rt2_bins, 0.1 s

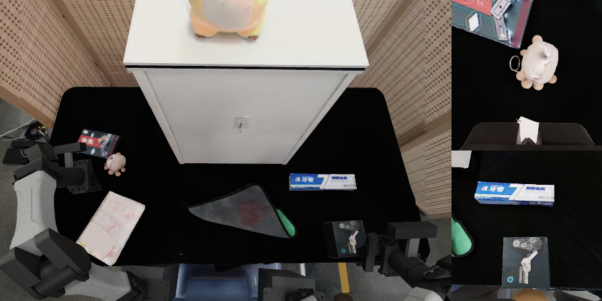R 163 -417 191, 55 7 -83, 11 -99 -1, 74. L 300 422 76, 30 -19 -93, 14 -96 24, 0. Camera 149 -8 901, 37 1 -93, 7 -100 1

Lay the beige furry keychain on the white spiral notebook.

0 128 128 128 128 128 128 1 128 128 136 129 128 128 117
